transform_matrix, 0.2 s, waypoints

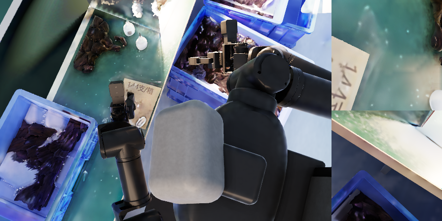R 149 -422 73, 53 -20 -83, -77 -54 -36, 81. L 384 -203 25, 27 -60 -75, -91 -41 0, 16. Camera 129 35 1084, 7 -21 -98, -94 -33 0
right matrix: 0.369 -0.766 0.526 0.149 -0.820 -0.535 -0.204 -0.422 0.438 -0.356 -0.826 0.073; gripper: 0.081
left matrix: 0.306 -0.913 0.269 0.384 -0.688 -0.407 -0.600 -0.203 0.658 -0.001 -0.753 0.025; gripper: 0.016

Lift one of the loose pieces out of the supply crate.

right matrix: 0.289 -0.834 0.469 0.146 -0.883 -0.421 -0.205 -0.428 0.369 -0.355 -0.859 0.044; gripper: 0.080
left matrix: 0.306 -0.913 0.270 0.384 -0.688 -0.408 -0.600 -0.203 0.658 -0.002 -0.753 0.025; gripper: 0.022
